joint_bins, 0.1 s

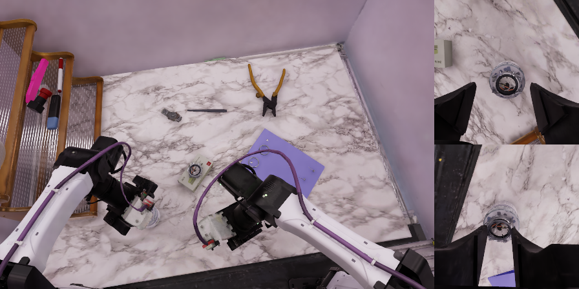R joints 44 88 68 -62 -29 -72, 165 -67 117, -26 43 -87, 88 48 -2, 33. L joints -14 94 72 -82 37 115, 225 176 118, -33 -53 -78, -84 55 -2, 78. Camera 74 -24 891, 39 -1 -92, -6 -100 -1

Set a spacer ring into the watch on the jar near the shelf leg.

128 128 128 128 128 128 80 127 128 128 128 127 127 233
